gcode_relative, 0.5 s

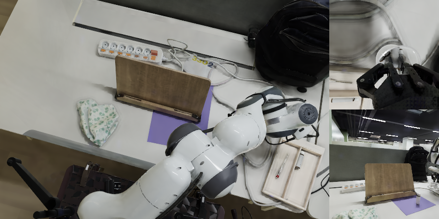R 579 -500 50, 21 1 -98, 98 6 21, 22. Camera 119 -118 1322, 29 8 -96, 26 -97 0

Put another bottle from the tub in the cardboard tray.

G91 G1 X3.5 Y-2.3 Z54.2 A-0.2 B-0.1 C0.1 S0.0
